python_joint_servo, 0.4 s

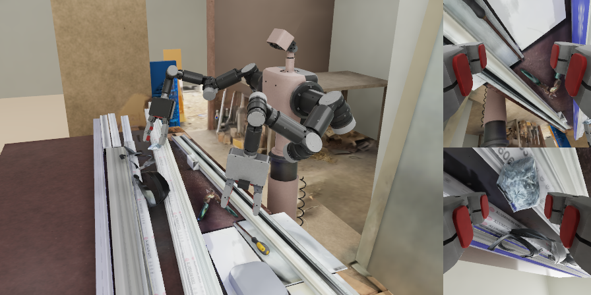R joints -33 58 -105 49 52 -88 -51, 565 -546 89, 35 31 -88, -66 75 0, 94. L joints -147 -61 112 -77 -64 117 -83, 418 427 128, -3 -33 -94, 82 -55 17, 106. Camera 946 1678 866, -32 -88 -34, -94 34 0
right.servo_j([-0.568, 1.010, -1.827, 0.863, 0.915, -1.529, -0.896])
right.gripper.move(0.094)
left.servo_j([-2.558, -1.065, 1.955, -1.339, -1.116, 2.050, -1.441])
left.gripper.move(0.106)

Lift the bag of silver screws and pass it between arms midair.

right.servo_j([-0.567, 1.041, -1.845, 0.803, 0.907, -1.475, -0.916])
right.gripper.move(0.076)
left.servo_j([-2.652, -1.244, 2.128, -1.370, -1.078, 2.038, -1.267])
